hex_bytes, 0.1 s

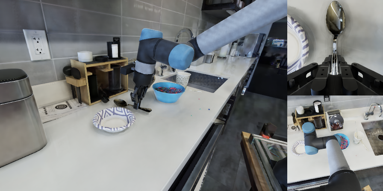R -13 286 543, -14 99 7, 41 0 91, 12. Camera 476, 2 41 91, 100 -5 0

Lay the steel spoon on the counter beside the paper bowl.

7FA800821800800800FFF
